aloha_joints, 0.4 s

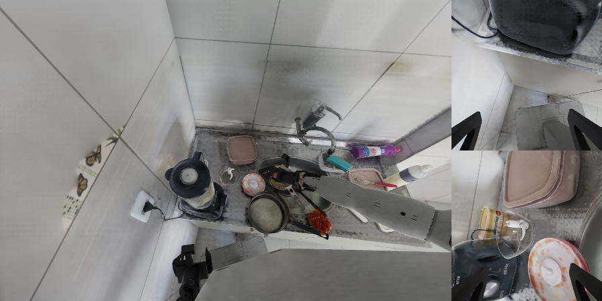R joints 6 -57 40 98 -101 -10 6, 431 -220 257, 59 62 -52, -3 -62 -79, 86. L joints -57 10 -9 -124 3 26 -6, 189 168 257, 64 -9 -76, -13 -99 1, 89. Torso joints -46. Base. Head -15 60. Camera 175 43 1035, 48 -12 -87, -26 -97 0
[-0.996, 0.170, -0.151, -2.161, 0.056, 0.446, -0.104, 0.99, 0.107, -0.992, 0.699, 1.717, -1.764, -0.166, 0.108, 0.95, -0.046, 0.000, 0.000, 0.000, -0.264, 1.056]

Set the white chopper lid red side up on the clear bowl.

[-0.996, 0.170, -0.151, -2.161, 0.056, 0.446, -0.104, 0.99, 0.126, -1.001, 0.682, 1.548, -1.804, -0.395, 0.464, 0.98, -0.046, 0.000, 0.000, 0.000, -0.264, 1.057]
